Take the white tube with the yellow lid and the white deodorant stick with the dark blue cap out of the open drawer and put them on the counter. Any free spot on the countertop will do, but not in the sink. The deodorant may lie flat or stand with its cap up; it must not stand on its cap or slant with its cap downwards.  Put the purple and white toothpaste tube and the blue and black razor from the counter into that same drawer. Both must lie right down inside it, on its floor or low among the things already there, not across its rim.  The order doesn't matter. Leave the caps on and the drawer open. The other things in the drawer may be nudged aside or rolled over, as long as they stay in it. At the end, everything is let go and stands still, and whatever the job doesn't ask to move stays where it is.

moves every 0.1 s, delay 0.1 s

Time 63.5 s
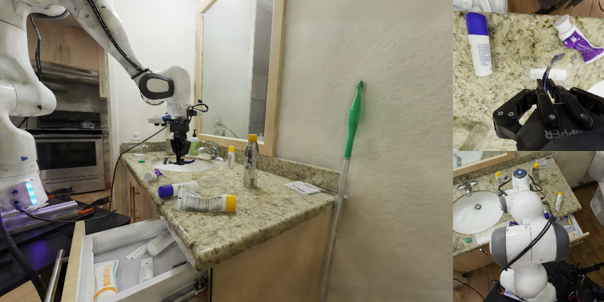C508 R455540425501600500437501578013e362409392

R501499501
R503498502
R503499502
R503500502
R502501501
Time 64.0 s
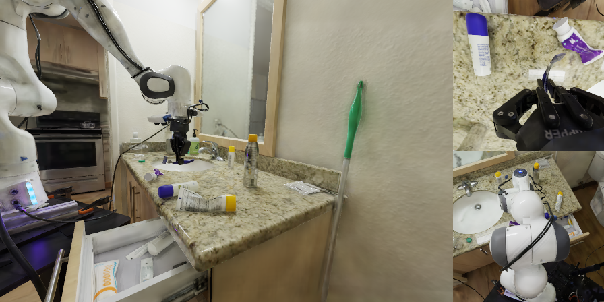C508 R455540425500600500436500577013e362409392

R501502501
R501502501
R501502501
R501502501
hold
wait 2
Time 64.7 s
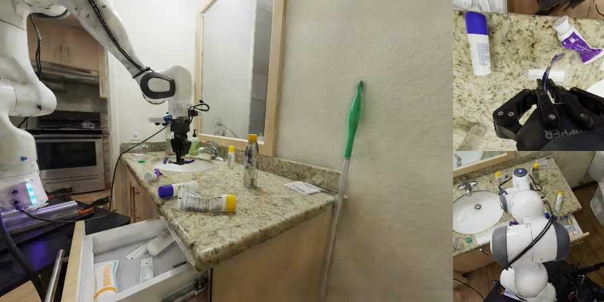C508 R456540425499600500436500577013e362409392

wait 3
R498499492
R495498485501500500490
R489496465503501502490
R481494446504501503490
R474492427505501504490
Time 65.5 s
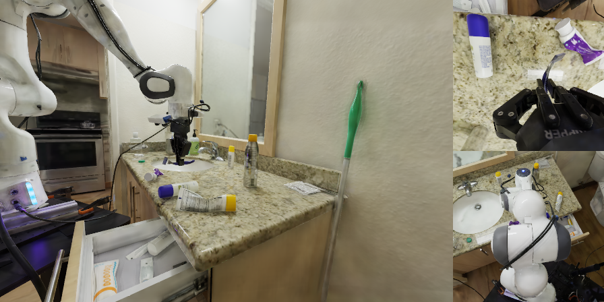C508 R455540422498600502437497577013e362409391

R468489417505500504490
R464488414506500503490
R463487415506500503490
R462488417506500503490
R463488419506500504490
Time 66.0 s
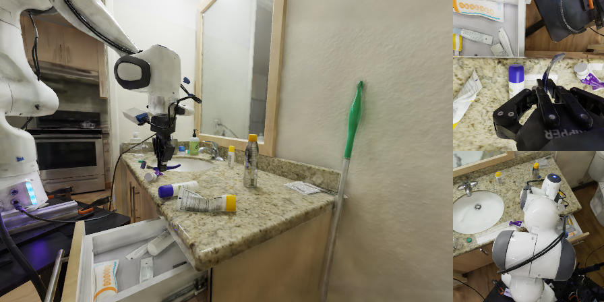C508 R447538391491599511439486578013e355406387

R465496424507500504490
R468505429508500504490
R477527449506500503490
R486547468505500502490
R495562488503499501490
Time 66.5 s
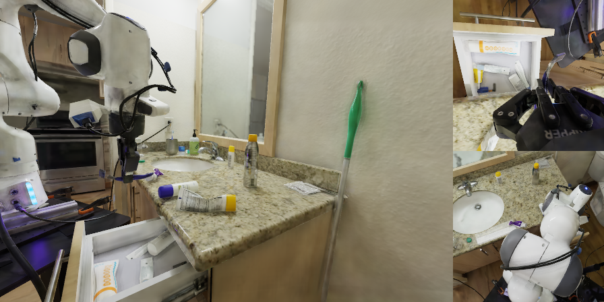C508 R436539362485597518441476577013e353406382

R502571497
R504566501
R504559501
R505550501
R507544501
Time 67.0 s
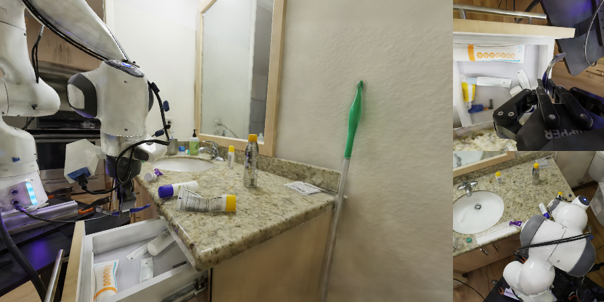C508 R435561361483596522442472576013e368412373

R507536500
R507530499
R506526498
R505524498
R503522498
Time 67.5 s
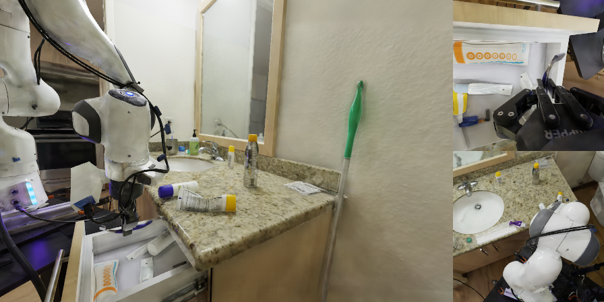C508 R436573362483596522442472576013e376418369

R502521499
R502519499
R502518500498499498490
R501517500498499498490
R501516500498499498490
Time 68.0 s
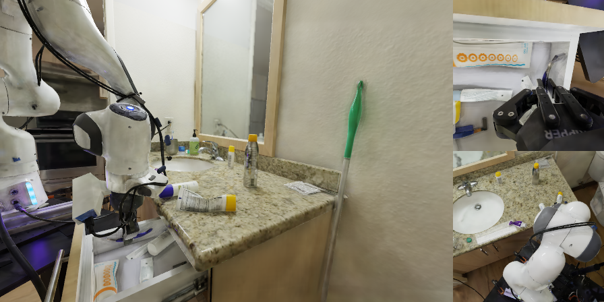C508 R435579363483596522442472576013e380421366

R501515500498499498490
R500514501498499498490
R500511500498498498490
R500508500498498498490
R500505500498498499514
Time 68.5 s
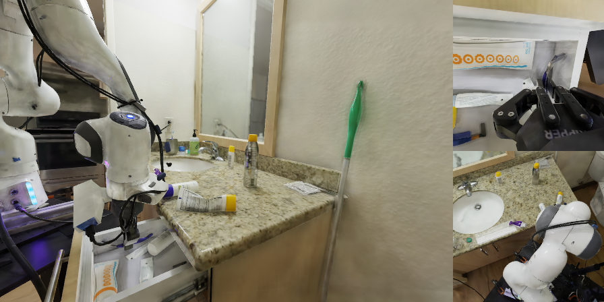C508 R436583364483596522442472576013e383423365

R500504500498499499511
R500503500498499499511
R500503499
R500502498
R499501497
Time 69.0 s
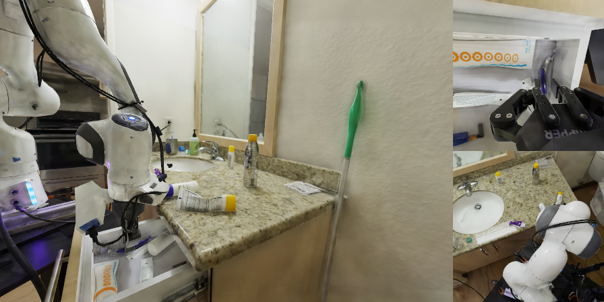C508 R436584364483596522441472576024e384424365

R498501498
R498500499
R497500500
R498499500
R498499500
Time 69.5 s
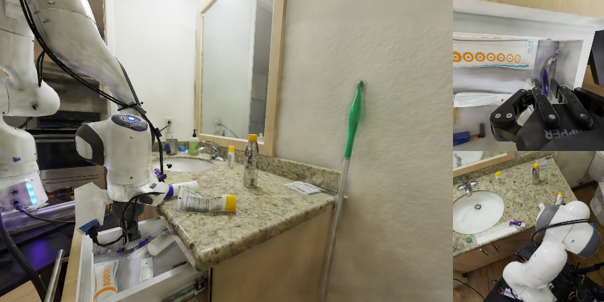C508 R436585364484596521440474576024e384424365

hold
hold
hold
R500498500
R500498500
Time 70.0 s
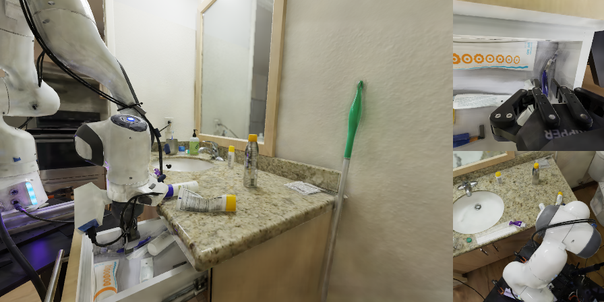C508 R436585363484597521441474576024e384424365

R500498500
R500498500
R500498500
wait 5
R501493499
R502487498
R503477497
R502470496
R500457497
R498446497501501501500
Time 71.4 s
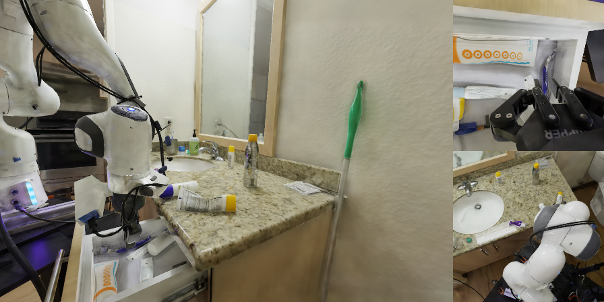C508 R437579362485597520440475576024e380421368

R497429498
R496416498501502501500
R496408503502503501500
R495406508502504500500
R494425521501512500526
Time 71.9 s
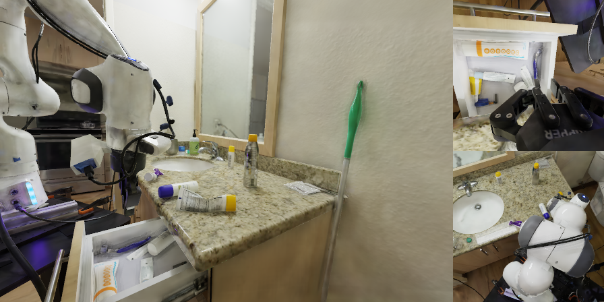C508 R438553360485597518441476577024e364411376

R494444531500520501526
R492469543498532502524
R490485551497540503515
R490495559497544503506
R492499563496546502500
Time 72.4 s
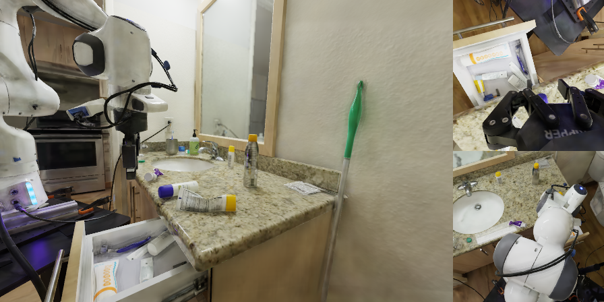C508 R437535372489598519471479593050e347405387

R493501564495548501500
R494501563494548501500
R494501563494548500500
R494500562494548500500
R494500562494549501500
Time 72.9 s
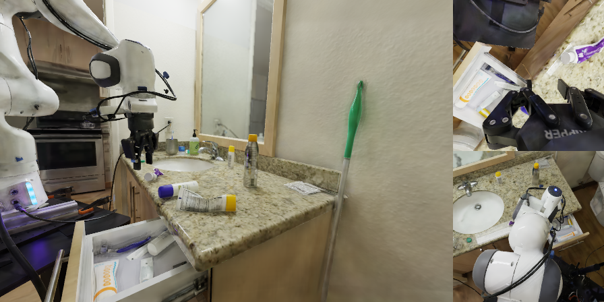C508 R434536396496599514531488594050e338404395

R495500562494549501500
R496500562494549501500
R496501563495549501500
R496501562495547501500
R498500561496545501500
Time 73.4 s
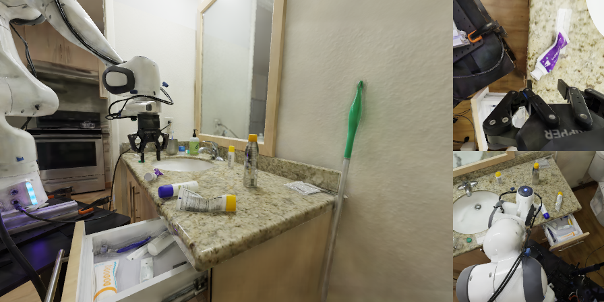C508 R430537419501600504581497558050e332405403

R503499549497536501500
R506498538499528501500
R508497523501517502500
R509498514502509503500
R508498510503503503500
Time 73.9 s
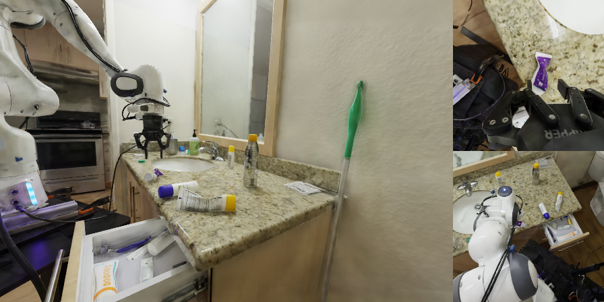C508 R427537433503600498597497522050e331406407

R507499510503501503500
R506499511503500504500
R505499512503500503500
R504499511503500503500
R502499507502500503500
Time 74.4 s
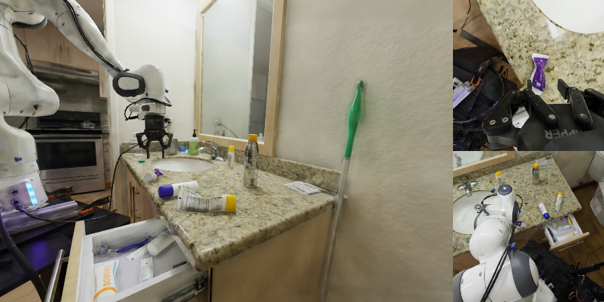C508 R429537434503600498598498520050e333406407

R500500504
hold
hold
hold
R499499498
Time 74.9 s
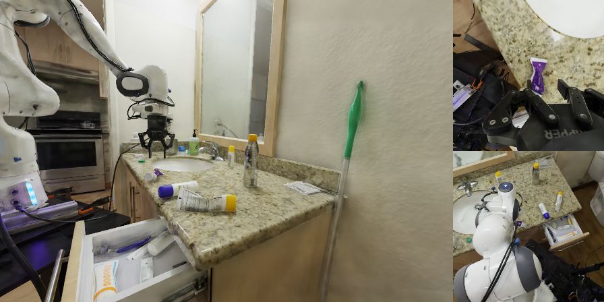C508 R430537436500600500598500520050e335406406

R499499498
R500499498
R500499498
R500499498
R500499498
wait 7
R498508499
R498515498500502500500
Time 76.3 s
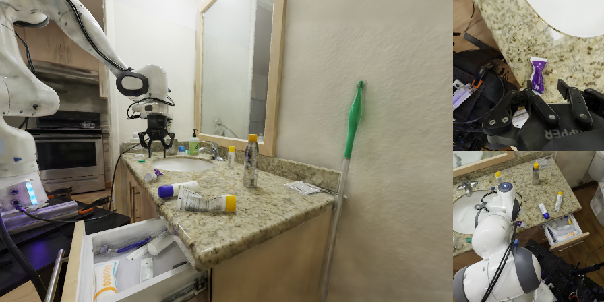C508 R429537436500600500598500520050e335406406

R498527498500503500500
R500538499501504499500
R501538502503503499500
R502534506505502500500
R503528509505501500500
